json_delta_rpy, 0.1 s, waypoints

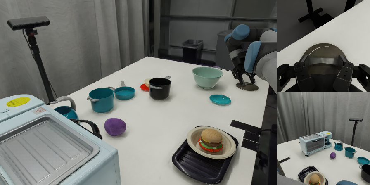R 304 -668 28, -50 49 -71, 71 71 -1, 61. Camera 334 492 491, 45 -76 -46, -87 -50 -3

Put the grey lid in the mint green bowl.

{"arm": {"position": {"x": -5.0, "y": 8.6, "z": 10.0}, "rotation": {"roll": 4.2, "pitch": 3.7, "yaw": 9.9}, "grip": 0.59}}
